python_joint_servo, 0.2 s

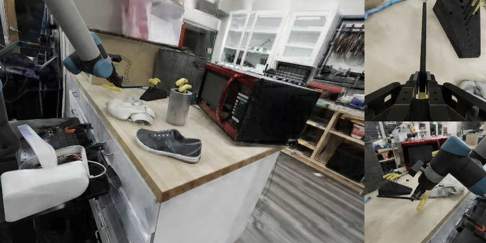R joints -158 -71 126 -185 -89 -7, 499 353 66, 58 26 -78, 48 -88 7, 11. Camera 136 -660 325, 62 69 -37, 78 -60 19
arm.servo_j([-2.757, -1.234, 2.204, -3.220, -1.548, -0.129])
arm.gripper.move(0.011)

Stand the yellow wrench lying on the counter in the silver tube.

arm.servo_j([-2.837, -1.434, 2.120, -2.829, -1.551, -0.422])
arm.gripper.move(0.000)
